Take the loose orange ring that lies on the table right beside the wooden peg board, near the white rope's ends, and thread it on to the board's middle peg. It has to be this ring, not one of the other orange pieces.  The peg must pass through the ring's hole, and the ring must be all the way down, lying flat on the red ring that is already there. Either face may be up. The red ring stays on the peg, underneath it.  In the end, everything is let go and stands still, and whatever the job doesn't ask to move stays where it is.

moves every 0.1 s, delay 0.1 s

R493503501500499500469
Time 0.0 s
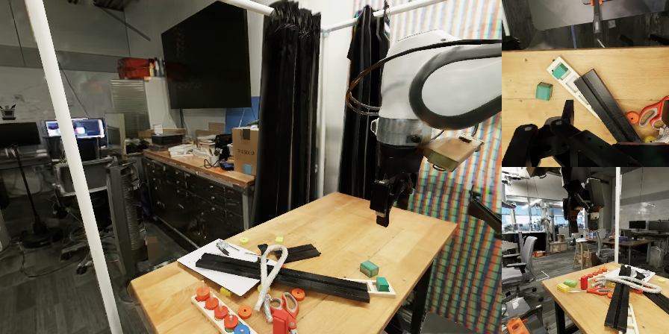C514 R573566370509599510420513441082e639487266

R486506502499499500469
R468514505499498501472
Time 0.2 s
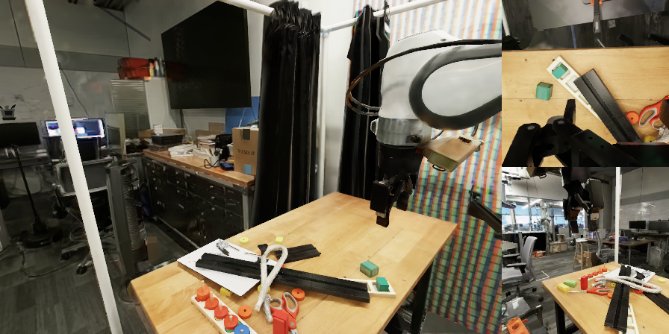C514 R573566371508599510421513440074e639487267

R453521507498497501480
R436529508496496501489
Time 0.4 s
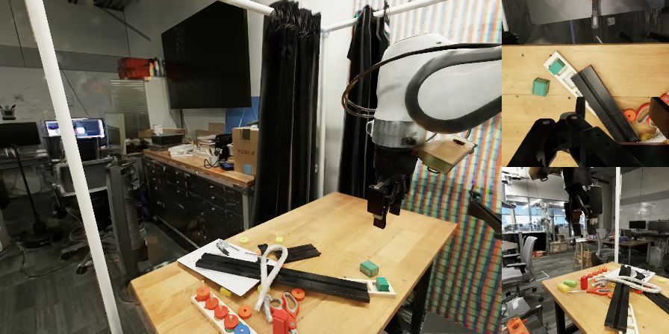C514 R569567371507599511422512439058e638485269

R426534509495496501500
R419536512494496501500
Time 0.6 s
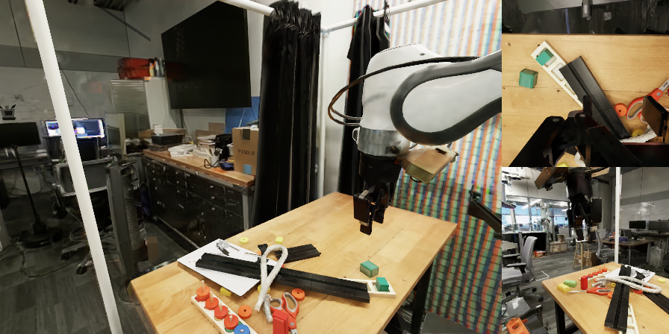C514 R561571372506599511424512436050e634481275

R416537514493496501500
R415539515493496501500
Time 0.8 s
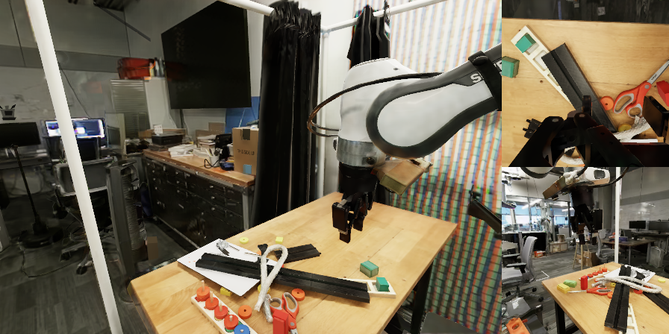C514 R550576373504599510426510434051e628475284

R415542515493496501500
R416545515493496501500
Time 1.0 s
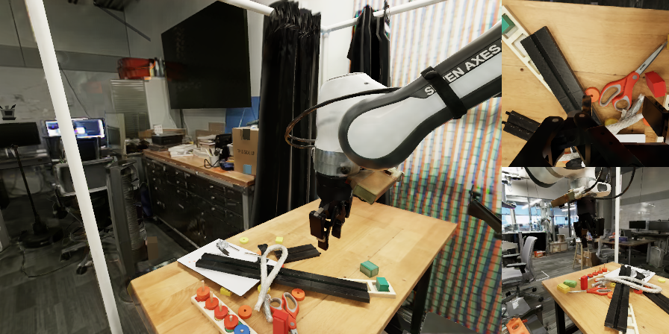C514 R539581375503600508428508431051e619471294

R417547514493496501500
R419549514494497501500
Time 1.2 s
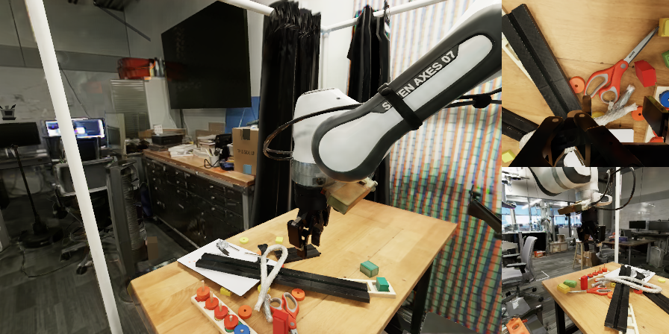C514 R528588376502600506431506428051e609469304

R421550514494497501500
R428548513495498501500
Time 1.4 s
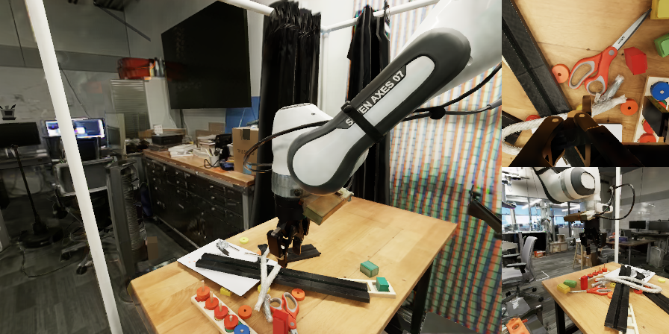C514 R517594378501600504433504426051e600469313

R435545512495498501500
R447538511497499501500
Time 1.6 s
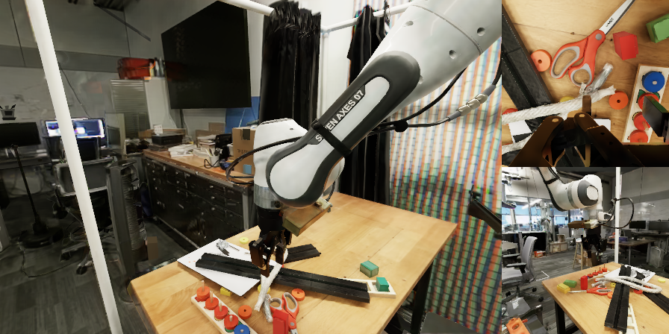C514 R508601379500600502434502425051e591471321

R455532511
R466523509
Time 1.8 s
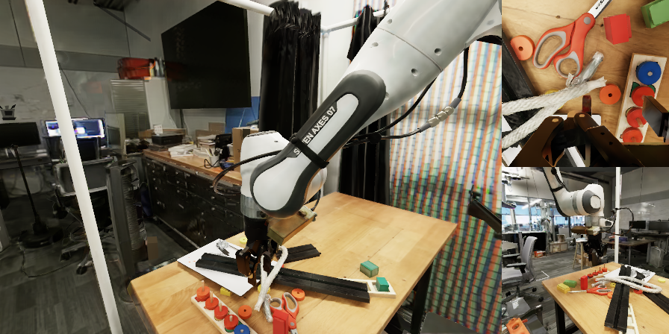C514 R501607380500600500435500424051e584474327

R474517508
R483509507
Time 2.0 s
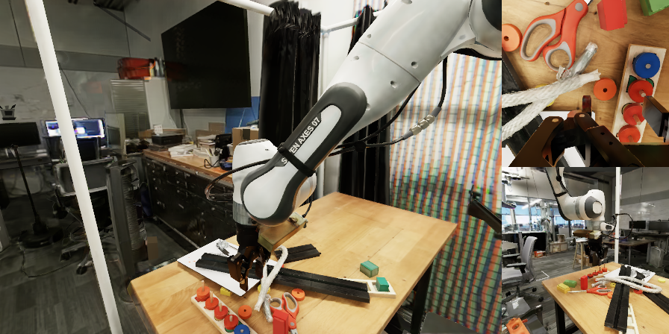C514 R496611381499600499435499424051e580477331

R489504506
R493501505
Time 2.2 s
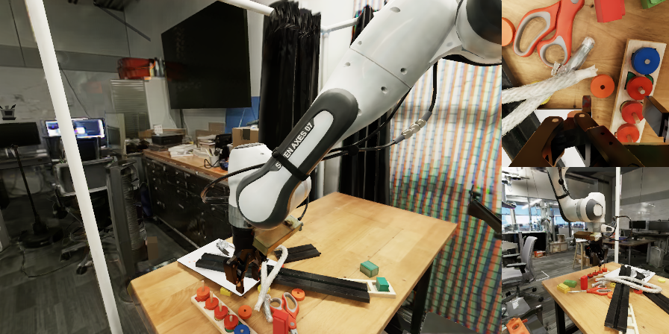C514 R494612381499600499435499424051e578478332

R494500504
R495500504
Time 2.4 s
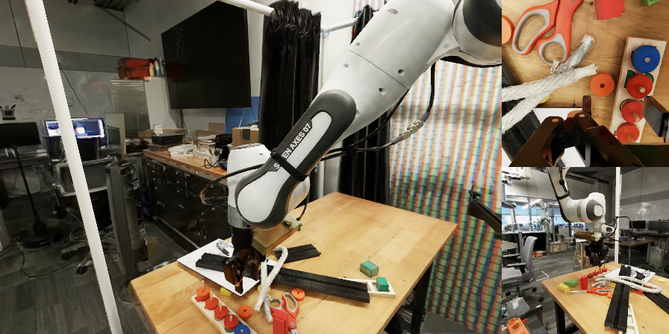C514 R494613381499600499435499424051e577478333

R496500503
R497501501
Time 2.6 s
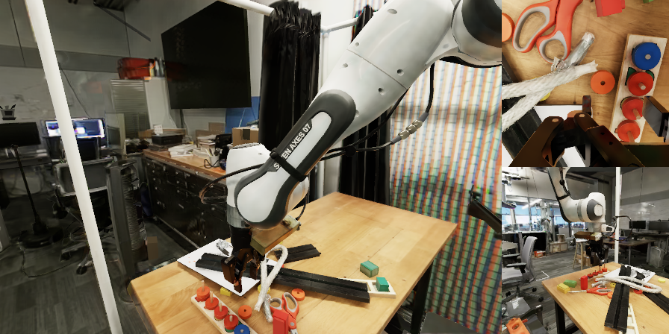C514 R493612382499600500435499424051e577478333

hold
hold
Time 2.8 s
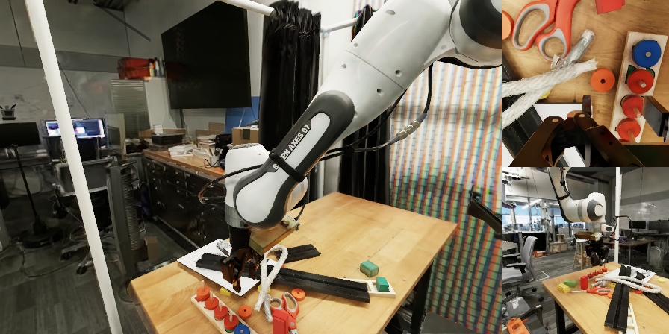C514 R493612382499600500435500424051e577478333

hold
hold
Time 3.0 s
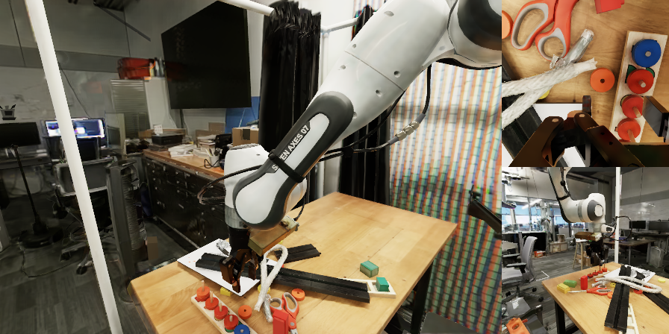C514 R492613382500600500435500424051e576479333

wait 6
R501502501500490499500
R501506502500480499500
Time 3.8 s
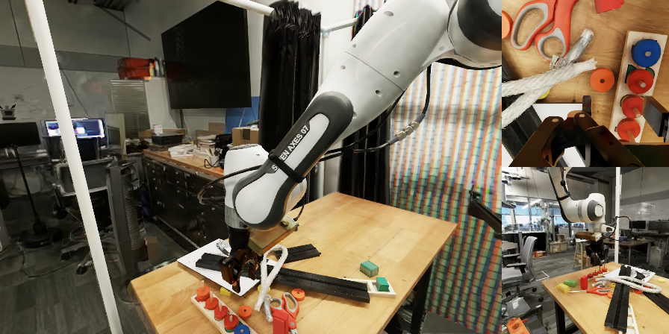C514 R492613382500600500435500424051e576479333

R500510503499471500500
R500513504499467500500
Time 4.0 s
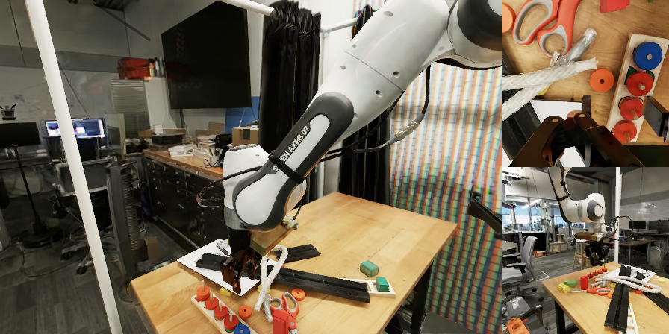C514 R492613382500600501442501418051e576479333

R500514506499464500500
R499515507499463501500
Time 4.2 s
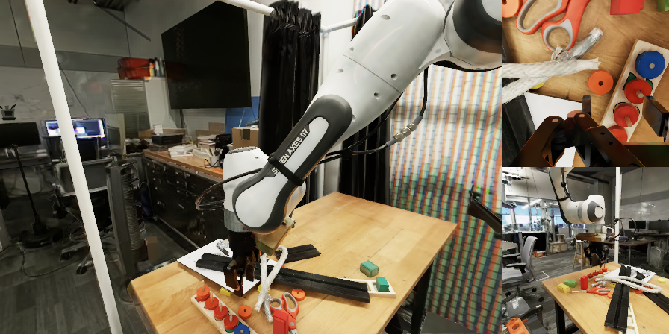C514 R493615382501600500456501410051e576479334

R498515507499463501500
R497515507499463502500
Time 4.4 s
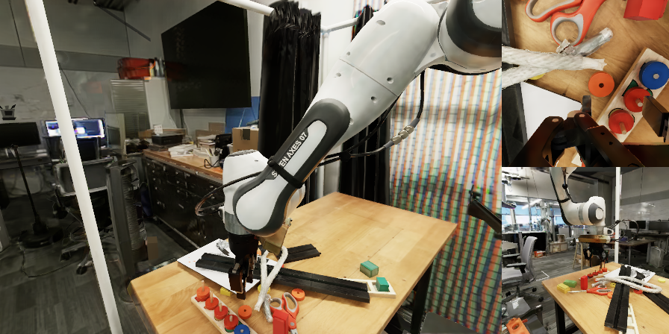C514 R493617382502600500473500404051e575480336

R496515507500463502500
R496515507500462502500
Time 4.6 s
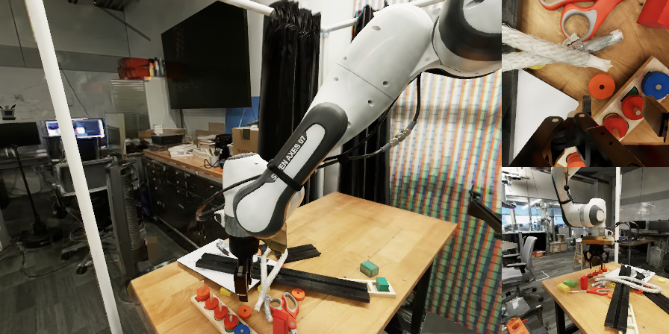C514 R493619382502600500491500400051e575481338

R496515506500462502500
R496515506499462502500
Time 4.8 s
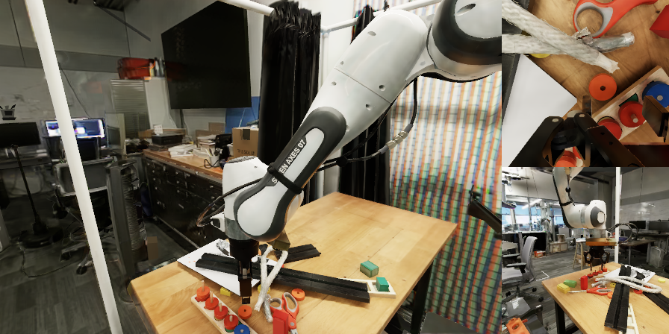C514 R493620382502600500509500400051e574482339

R496515506499463503500
R495515506499463503500
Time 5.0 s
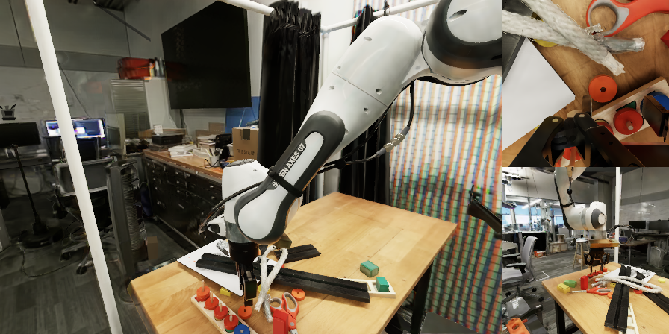C514 R493622383503600500527500404051e574483341

R496521505499472503500
R495526504499481503500
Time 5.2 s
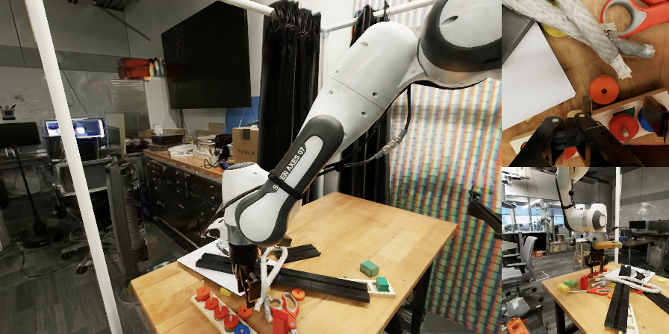C514 R493624383503600500543499410051e573484343

R495528503499489503500
R495528503499493503500
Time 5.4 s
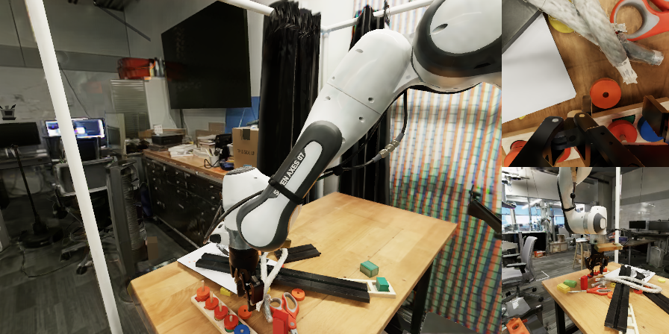C514 R493628383503600500550499413051e572486345

R496522505500495503500
R496517506500496502500
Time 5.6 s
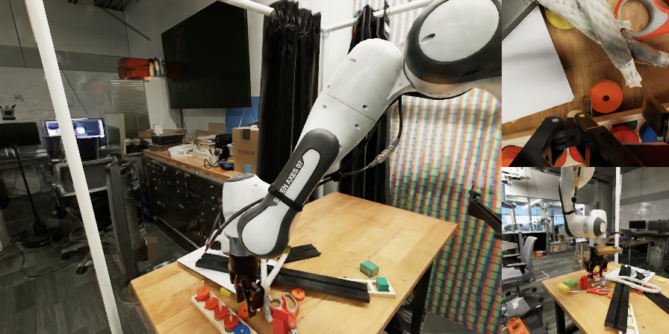C514 R493631382502600500552498415051e571488347

R497511507500497502500
R497506507501498502500
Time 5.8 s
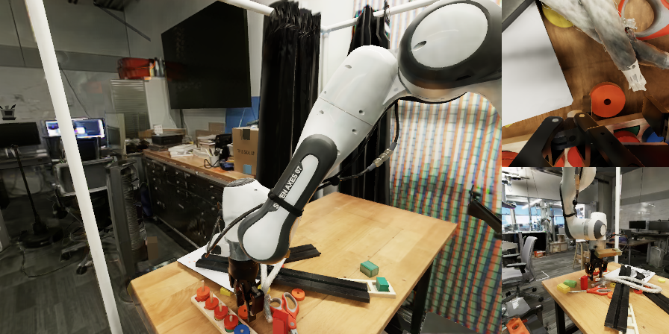C514 R493634382502600499553498415051e570489348

R499505506501498502500
R499505505501498502500
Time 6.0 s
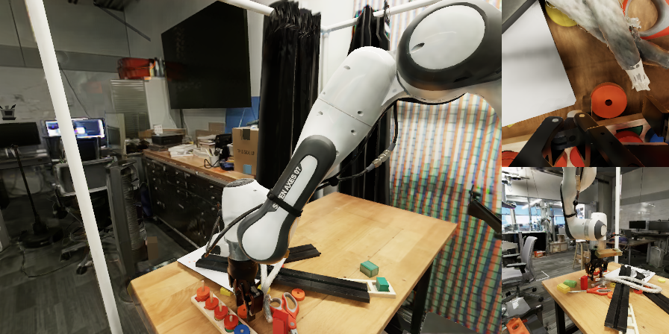C514 R492634383502600499553498415051e570489348

R499505505500498502500
R499505505500498502500
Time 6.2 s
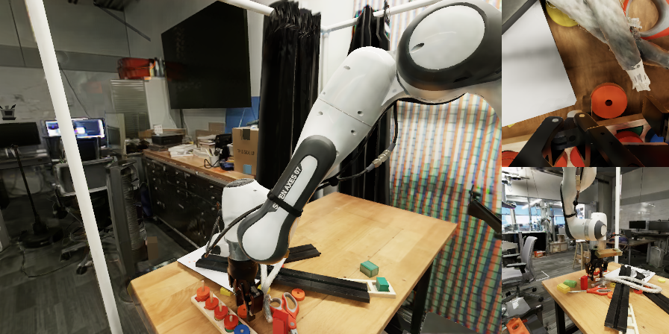C514 R492634383502600500553499415051e570489348

R500505504
R501504503
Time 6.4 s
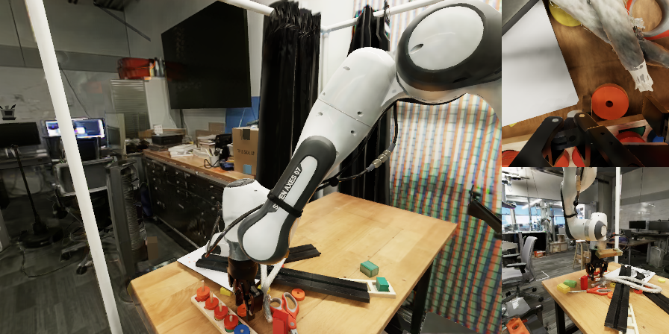C514 R492634383501600500553499415051e570490348

R501504502
R501502501
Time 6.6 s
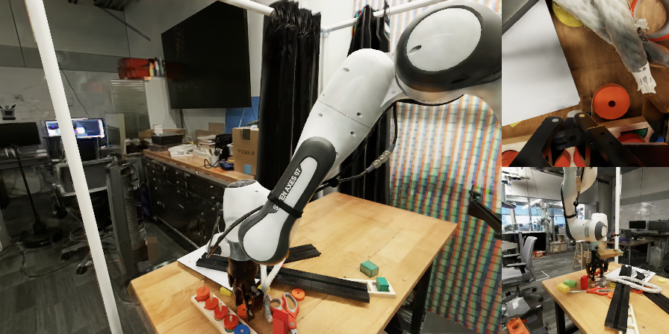C514 R492635384501600500554500416051e570490349

hold
R499496500
